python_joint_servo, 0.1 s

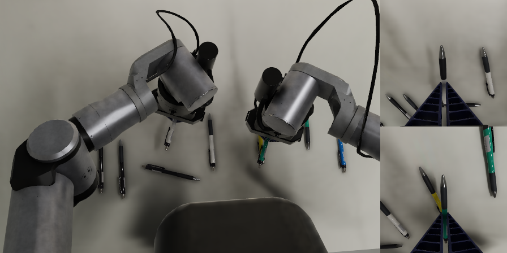R joints -49 -48 56 -98 -61 82 -12, 321 -181 48, 0 0 -100, -38 -92 0, 9. L joints -72 17 -66 -60 64 84 53, 382 32 56, -2 6 -100, -37 -93 -5, 8. Camera 130 16 1138, 21 -2 -98, -8 -100 0
right.servo_j([-0.857, -0.838, 0.980, -1.712, -1.071, 1.435, -0.211])
right.gripper.move(0.009)
left.servo_j([-1.253, 0.302, -1.156, -1.052, 1.120, 1.474, 0.932])
left.gripper.move(0.008)

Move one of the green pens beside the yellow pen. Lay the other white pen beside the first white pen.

right.servo_j([-0.824, -0.871, 0.992, -1.734, -1.059, 1.410, -0.371])
right.gripper.move(0.000)
left.servo_j([-1.222, 0.263, -1.141, -1.062, 1.109, 1.474, 0.751])
left.gripper.move(0.000)
